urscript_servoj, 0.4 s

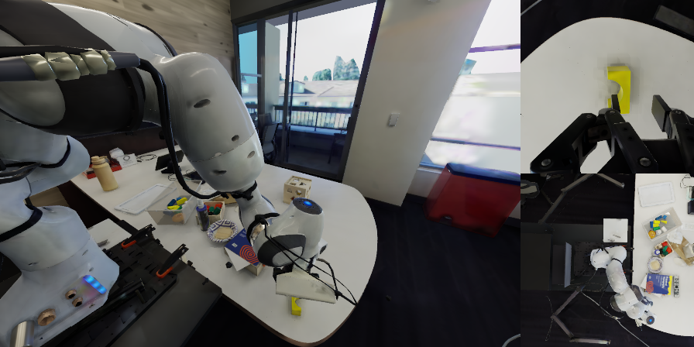R joints -70 48 12 -114 -25 158 -61, 320 -468 77, -1 1 -100, -36 93 1, 40. Camera -6 -540 655, 78 45 -44, 49 -87 -1
servoj([-1.2276, 0.8358, 0.2117, -1.9901, -0.4350, 2.7647, -1.0594])
rq_move(140)

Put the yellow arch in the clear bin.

servoj([-1.2053, 0.9377, 0.1885, -1.9136, -0.4486, 2.8025, -1.0610])
